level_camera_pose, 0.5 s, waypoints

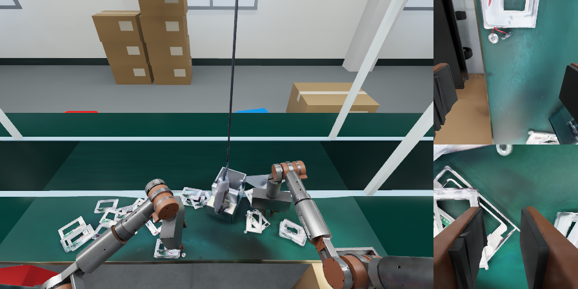R 223 807 477, 7 100 6, 98 -6 -19, 23. L -126 745 346, 14 99 0, -1 0 100, 71. Base. Camera 865, 0 66 75, 100 0 0
R556702369507600506598494481023 L468686337514599500499500600071 B500500500

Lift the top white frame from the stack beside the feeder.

R550703369508599508598494482023 L468686337514599500499500600072 B500500501
